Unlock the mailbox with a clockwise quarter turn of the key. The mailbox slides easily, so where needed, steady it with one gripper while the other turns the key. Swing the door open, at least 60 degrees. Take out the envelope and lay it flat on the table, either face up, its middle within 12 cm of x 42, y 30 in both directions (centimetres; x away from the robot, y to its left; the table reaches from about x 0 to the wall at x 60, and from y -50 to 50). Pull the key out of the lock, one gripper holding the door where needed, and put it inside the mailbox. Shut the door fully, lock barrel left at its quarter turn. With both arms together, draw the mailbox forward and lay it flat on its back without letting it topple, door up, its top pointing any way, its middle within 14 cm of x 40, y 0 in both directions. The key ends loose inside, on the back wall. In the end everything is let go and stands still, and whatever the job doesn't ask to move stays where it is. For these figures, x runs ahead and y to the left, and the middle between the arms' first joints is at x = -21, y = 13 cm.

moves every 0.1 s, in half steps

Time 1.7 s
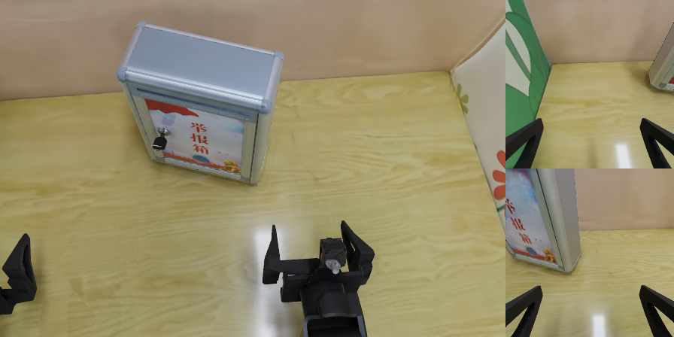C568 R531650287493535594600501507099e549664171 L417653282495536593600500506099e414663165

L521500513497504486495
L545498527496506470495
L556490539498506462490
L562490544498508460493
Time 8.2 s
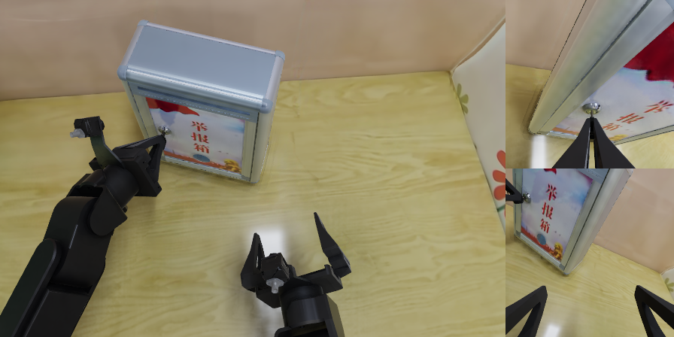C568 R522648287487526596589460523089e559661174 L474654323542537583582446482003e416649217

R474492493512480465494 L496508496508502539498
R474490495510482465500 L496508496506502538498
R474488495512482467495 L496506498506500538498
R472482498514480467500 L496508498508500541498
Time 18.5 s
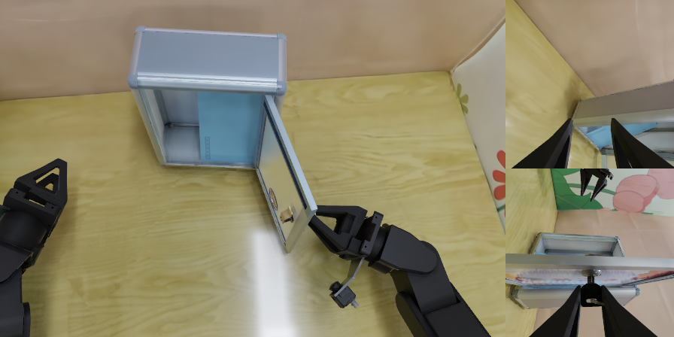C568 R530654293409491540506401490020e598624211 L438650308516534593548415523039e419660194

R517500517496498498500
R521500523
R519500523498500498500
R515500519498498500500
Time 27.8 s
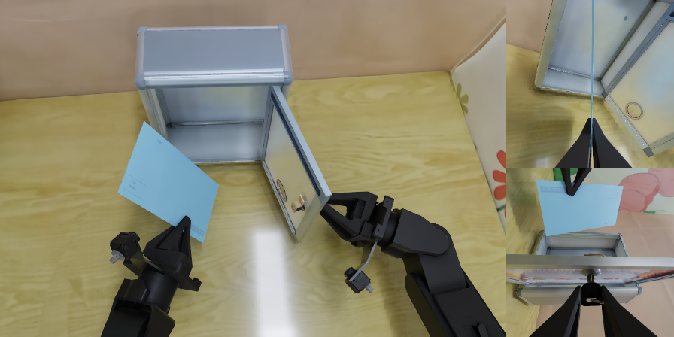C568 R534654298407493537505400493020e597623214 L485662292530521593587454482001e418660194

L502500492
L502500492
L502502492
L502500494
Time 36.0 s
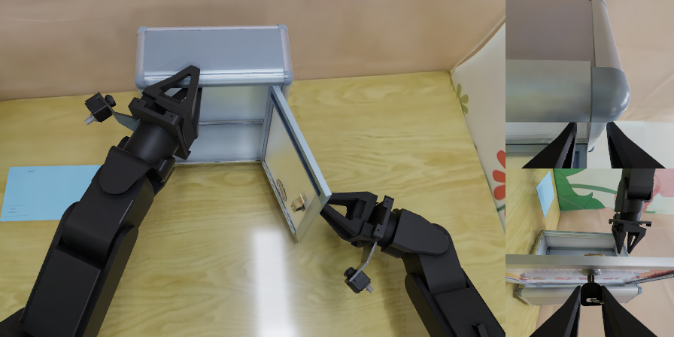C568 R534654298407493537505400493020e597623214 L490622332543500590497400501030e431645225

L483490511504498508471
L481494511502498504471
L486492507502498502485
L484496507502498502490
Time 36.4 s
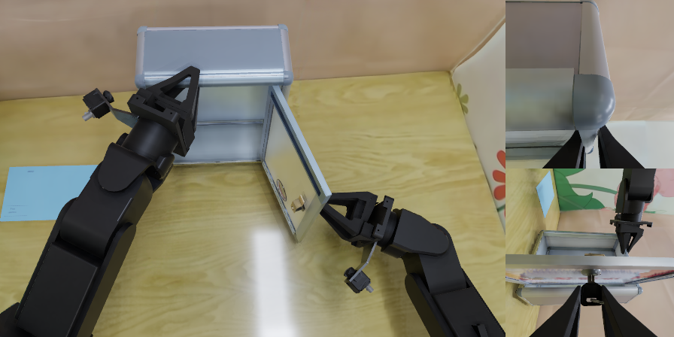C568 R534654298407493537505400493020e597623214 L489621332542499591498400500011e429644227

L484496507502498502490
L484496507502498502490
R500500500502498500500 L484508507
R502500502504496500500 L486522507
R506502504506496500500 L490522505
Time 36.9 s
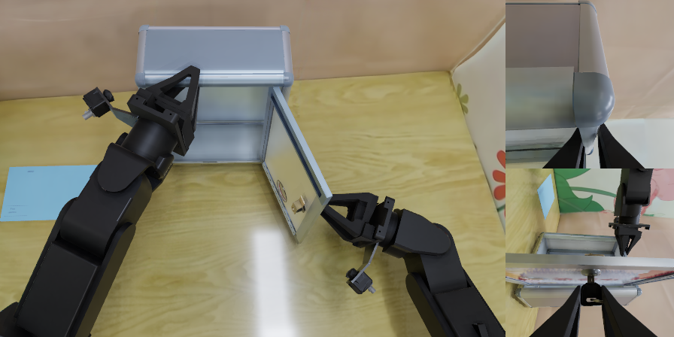C568 R534654297407493535505400492020e597623214 L489621332543498590498400498011e429643227

R504502506 L490520505
R511502511 L490518503e476492507
R521502515 L490518503e473490508
R531502520 L486520505498498506490
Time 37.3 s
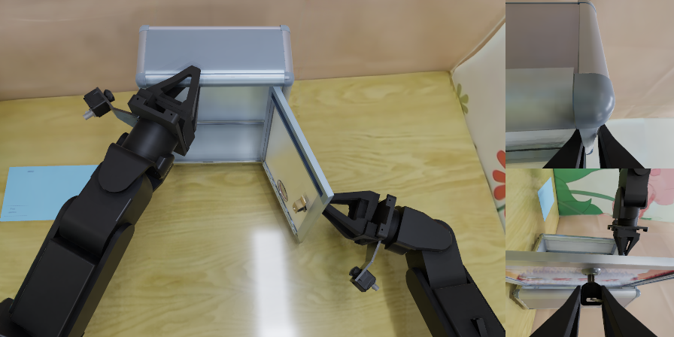C568 R535654298406491532506401490020e595624216 L490621332543497590498400498011e426642228

R539502522 L488518505
R537502520 L488518503
R537500518502506500500 L488518503
R537500518 L488518505e480492505
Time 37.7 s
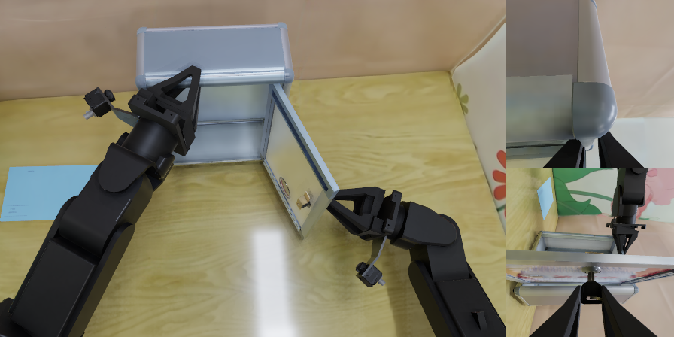C568 R538654300405490531507401490020e594624217 L490621332543497590498400498011e426642228

R539502520500508498500 L488518505e478492507
R537502516498506498500 L484518505
R529500512 L486518503
R525494513 L490518503
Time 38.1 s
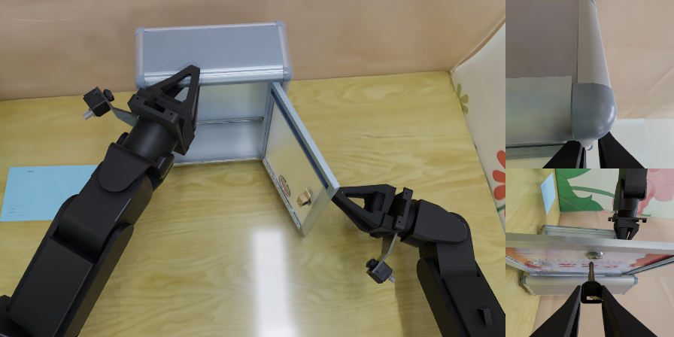C568 R542655301406491532506401490020e594624218 L490621333543497590499400497011e424641229

R519492515 L490518503
R511492511 L490518503
R506494506 L490518503e482492505
R504494504 L490518503e480492505
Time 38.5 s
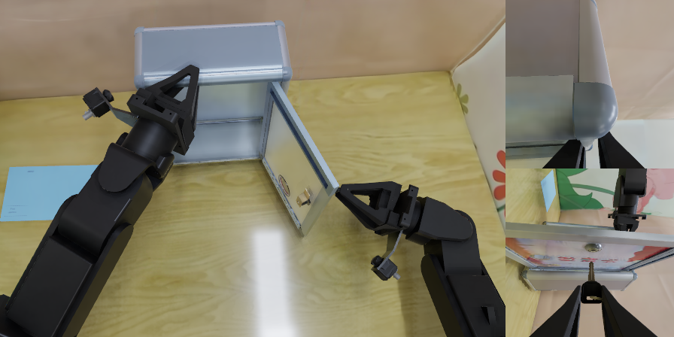C568 R544655302406492533505401490020e594623219 L489621333542497590498400497011e424641229

R504494504 L488516503
R504494504 L492516502
R502494504 L494516502
R502496504 L494516502
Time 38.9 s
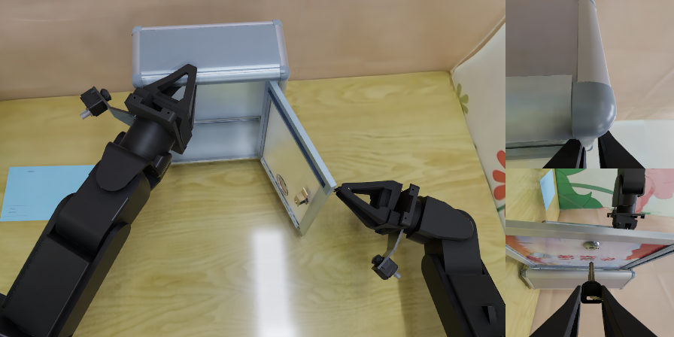C568 R544654302406491533506401490020e594623219 L488621333542497591499400497011e423640230

L494516502
L494516502
L494516502
L494514502
R507502476488510507505 L494504502496498502505
R513504455475518513500 L494490502
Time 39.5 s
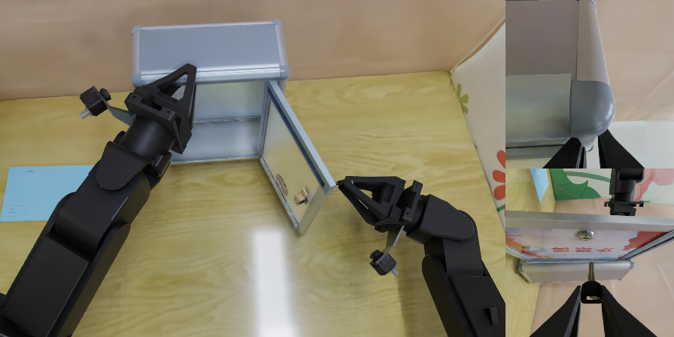C568 R546653303409489541510401495020e596623216 L488621333542499591499400499011e422640230

R511512418471514512500 L496490500498500500526
R505512420471514514500 L500492498502500498525
R480500431473512516500 L494490470502502498517
R465498440473512516500 L491484441e466522470
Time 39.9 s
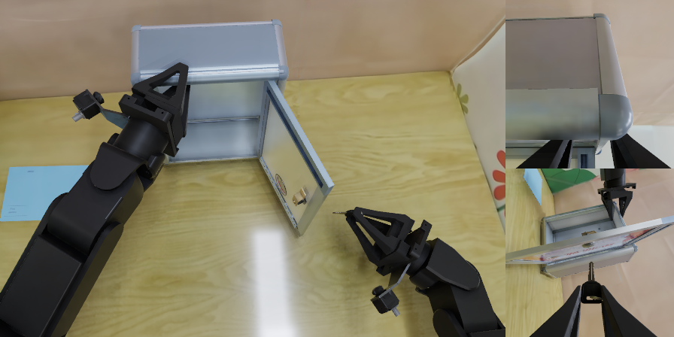C568 R548656293417491556520403513020e605621203 L485624333540503592502400502035e421640230

R453502441473512518500 L480478427506506492500
R447506445473512518500 L474480430506506492500
R437506446473512516500 L465490442501506486495
R437502450471514516500 L457498453499508482495
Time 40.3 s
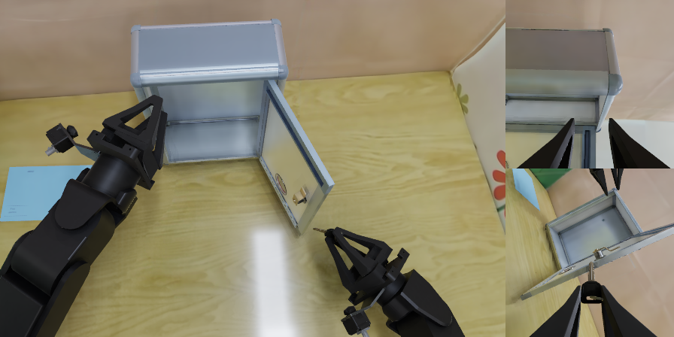C568 R539658285429495570536412530020e607622194 L476627321542503591497400505033e411647219

R433500450471514518500 L444494467499506482490
R433502452473514518500 L442494471499506482490e487528447
R428504458473514520500 L451496487499506482490e506526458
R424508466473514522500 L454500505497502478490
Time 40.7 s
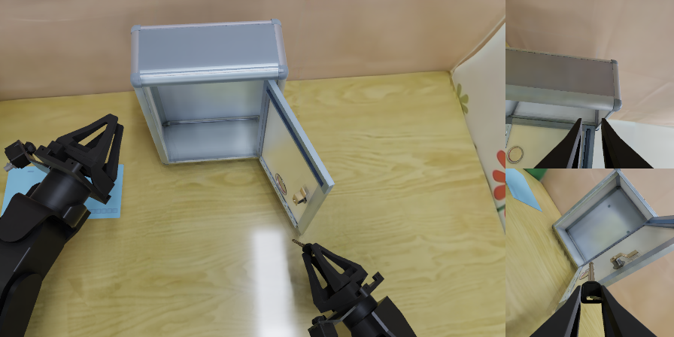C568 R532660280440504580548422540020e606624190 L462631318545503589489401509019e406651210

R419508481473514524500 L482494531499506480491
R424512496473514522500 L491498552499504484493
R431510518475514521500 L498492562497504484495e548490541
R436510538477514519500 L503482560499504484495e556492541
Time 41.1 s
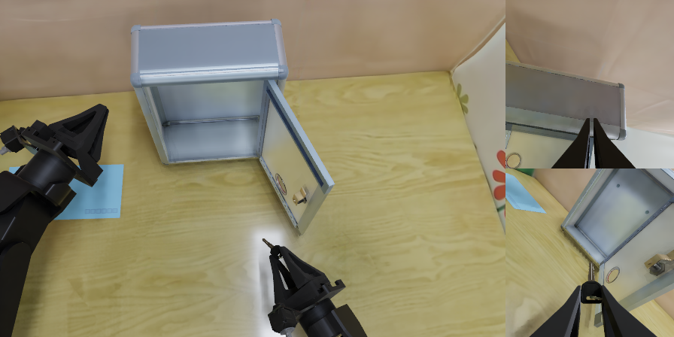C568 R519666281451516585565441548020e597635191 L455636328548503588479403515002e408649213

R452498539487510513500 L520476541501502484500
R461506544487512511500 L521476519504502492500
R467522550479514511500 L520472505506502496500
R457518554481512513500 L522468501506502496500e528504506
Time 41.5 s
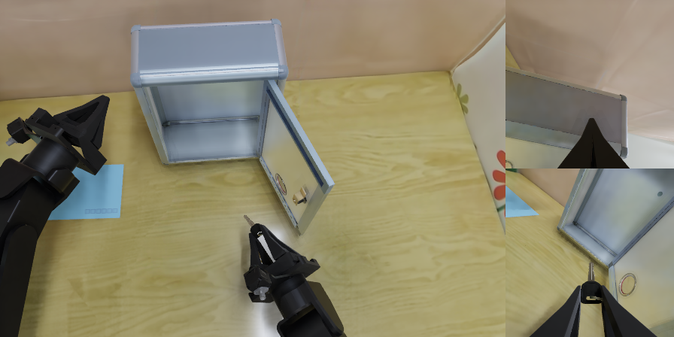C568 R511668291457523587574453549020e588642198 L455638331548504588477404517000e412649216

R457510558485514513500 L522464501508502494500e530504506
R461520558481516513500 L528460500509502490500
R461522554481514513500 L528466498506504494500
R459518556481512511500 L520476497504504498500
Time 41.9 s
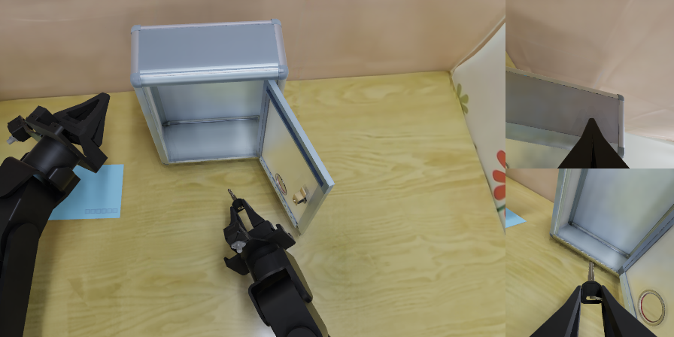C568 R504671302464532588582466546020e576647206 L456636331548502588475404516000e415649216

R461520558479514511500 L514476499
R461518556481514511500 L510482501
R459520554481514513500 L504490500e514502501
R461524556479516513500 Le512504499
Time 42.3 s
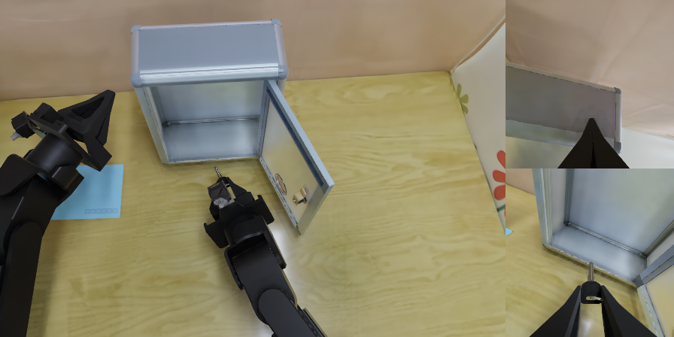C568 R498675313469542586589480542020e564649215 L459633331550500587475404514000e416649216

R463522556479514511500
R461520558481512511500 L494504500
R468524560481514509500 L494504500
R471526552482512507500 L492504500
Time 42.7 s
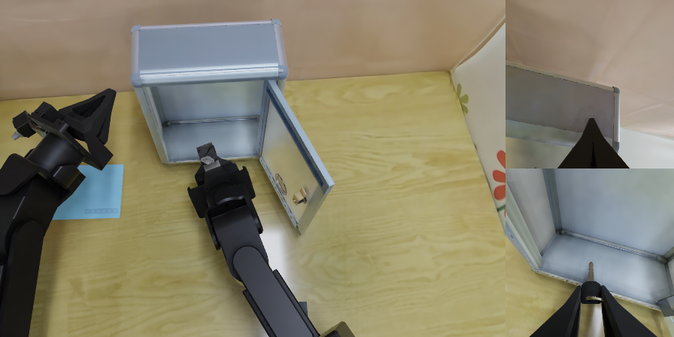C568 R491679325473550582593491535020e551647225 L459633331549500587474404514000e417650216

R471526554484512507500 L494504500
R476530561484512507500 L496504500
R481524543488508505500
R486520531490504501500
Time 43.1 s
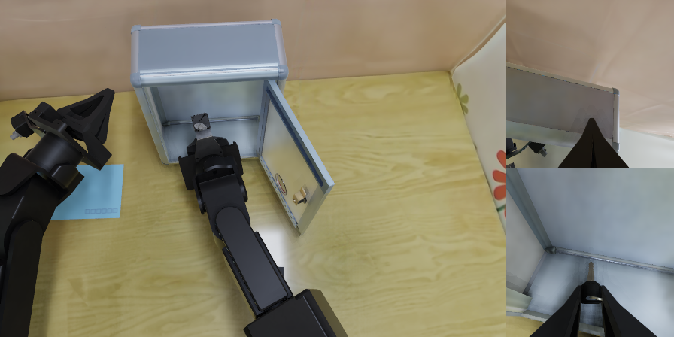C568 R488681336476556580596498530020e541642234 L458633331549500587475404514000e417650216

R486526529492504504500
R489526515494502502500
R488508503
R492504496498500500517
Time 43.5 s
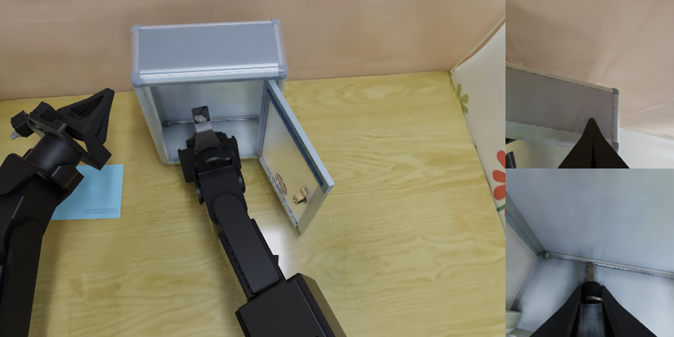C568 R487684339477558578596500528022e538639238 L458633331549500587475404514000e417650216

R492504496500500500517
R490502495500500500512
R490504495
R492502496
